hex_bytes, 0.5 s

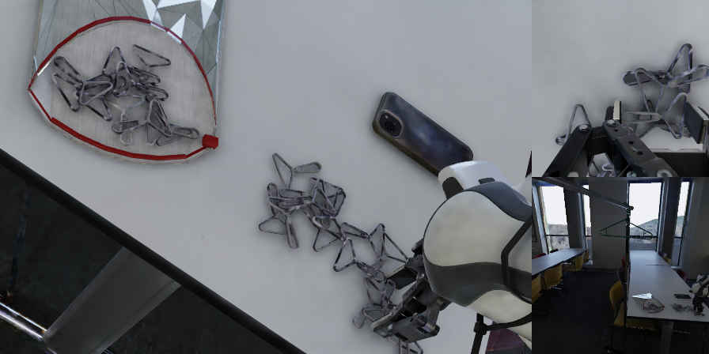R 527 686 322, 0 100 0, -39 0 -92, 63. Camera 696, 41 76 50, 88 -47 0

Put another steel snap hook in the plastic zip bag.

7F38056DD7FA7FC7FFBF4
